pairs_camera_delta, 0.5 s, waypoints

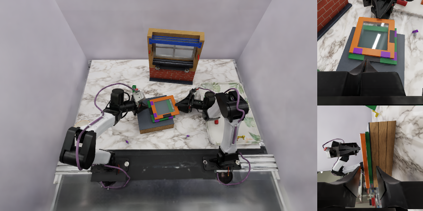R 114 2 1006, -96 -18 20, 8 52 85, 36. L -70 7 946, 86 -16 48, 40 80 -45, 0. Camera 949, 0 -50 -87

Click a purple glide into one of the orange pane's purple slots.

R: position x=-10 y=-8 z=-3 rotation rx=+1.1 ry=-0.7 rz=+0.2 grip=+1 | L: position x=-12 y=-1 z=-24 rotation rx=-0.2 ry=+0.4 rz=+1.3
